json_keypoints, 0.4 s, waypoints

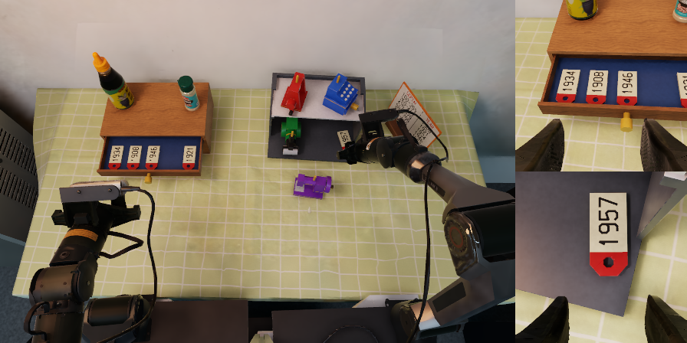R 399 -220 70, 44 9 -89, 19 -98 0, 42. L 215 316 246, 83 11 -55, 9 -99 -6, 41. Camera -13 19 861, 40 2 -91, 2 -100 -1
{"right": {"points": [346.3, -231.1, 176.6, 393.5, -189.6, 69.7, 405.4, -250.6, 69.5]}, "left": {"points": [115.2, 303.2, 312.2, 217.5, 286.0, 244.6, 211.8, 346.9, 248.3]}}

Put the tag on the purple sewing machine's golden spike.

{"right": {"points": [357.3, -230.7, 169.1, 407.5, -189.6, 63.5, 419.4, -250.2, 63.7]}, "left": {"points": [116.0, 303.2, 312.9, 218.2, 285.5, 245.0, 212.4, 347.4, 248.7]}}
